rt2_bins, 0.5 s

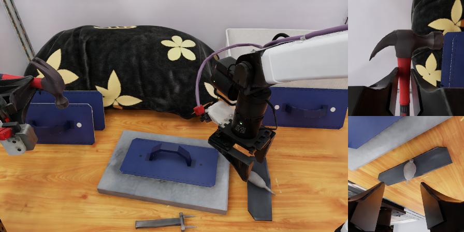R 218 -176 66, -2 4 -100, 77 -64 -4, 64. L 283 298 236, 75 -66 -1, -1 -1 -100, 22. Camera -155 -23 549, 75 4 -67, 3 -100 -2

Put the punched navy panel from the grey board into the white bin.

0 140 176 143 180 98 166 68 128 128 128 128 128 128 255
